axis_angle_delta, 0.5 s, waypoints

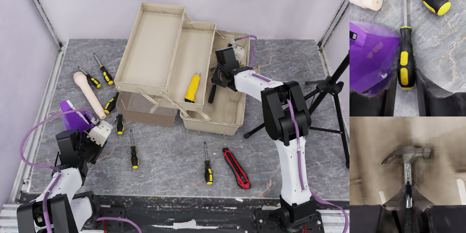R 540 -112 27, 71 4 -71, -24 -93 -29, 9. L 251 331 24, 77 -18 -62, -45 -83 -32, 24. Camera -169 17 962, 50 3 -87, 2 -100 -3

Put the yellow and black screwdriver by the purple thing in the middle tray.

right position: -1.8 -2.1 7.3; rotation: 0.54 -0.84 0.05 0.1; gripper: 1.9
left position: -2.7 0.3 9.0; rotation: -0.77 0.46 0.44 3.9; gripper: 0.0
